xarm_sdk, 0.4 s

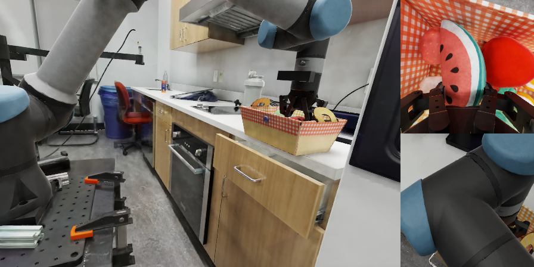R 724 -34 63, 0 0 -100, -25 97 1, 45. Camera 217 -464 175, 38 89 -26, 92 -38 7
arm.set_servo_cartesian([724.0, -33.5, 63.3, 179.7, -0.1, -165.4])
arm.set_gripper_position(454)

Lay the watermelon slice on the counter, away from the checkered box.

arm.set_servo_cartesian([723.7, -33.3, 99.3, 179.8, 0.0, -165.5])
arm.set_gripper_position(53)
